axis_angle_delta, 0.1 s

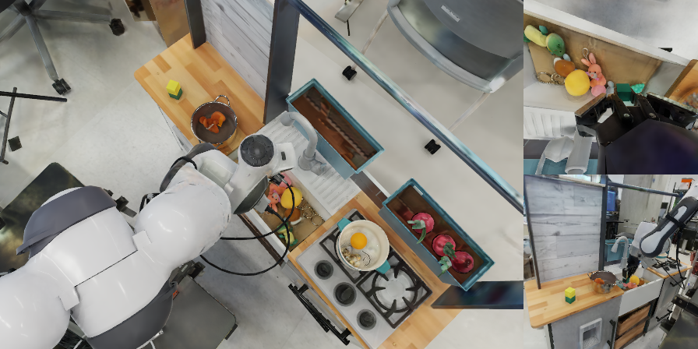R 675 -56 -14, 15 8 -98, -13 99 6, 29. Camera 422 -280 1064, 22 19 -96, 66 -75 0

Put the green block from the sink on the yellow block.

position: -3.0 0.2 8.6; rotation: -0.37 0.93 0.03 1.5; gripper: 0.0
